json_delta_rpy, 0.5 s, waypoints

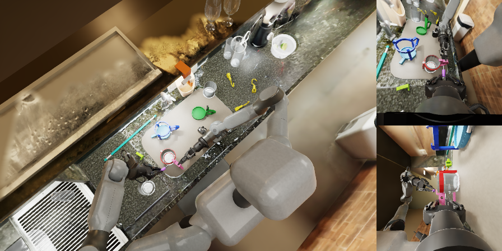R 272 88 70, -7 100 1, -1 1 -100, 26. L 299 187 118, -28 -53 -80, -94 0 34, 13. Camera 132 133 1272, 23 -18 -96, -62 -79 0

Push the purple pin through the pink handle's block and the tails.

{"right": {"position": {"x": 0.0, "y": 0.2, "z": 0.0}, "grip": 0.00}, "left": {"position": {"x": -25.0, "y": -15.2, "z": -23.8}, "rotation": {"roll": 1.6, "pitch": 7.4, "yaw": 10.1}, "grip": 0.00}}
